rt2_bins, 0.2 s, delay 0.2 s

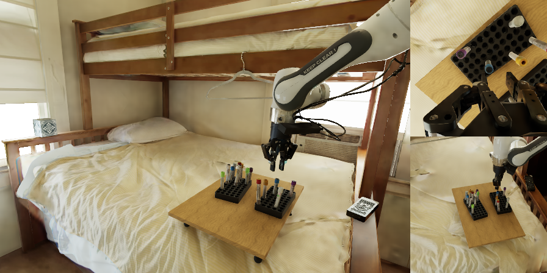R 551 -131 338, 0 1 -100, 47 88 1, 34. Camera 194 599 617, 69 -69 -22, -70 -71 3

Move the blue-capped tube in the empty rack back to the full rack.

0 130 128 113 129 130 128 156
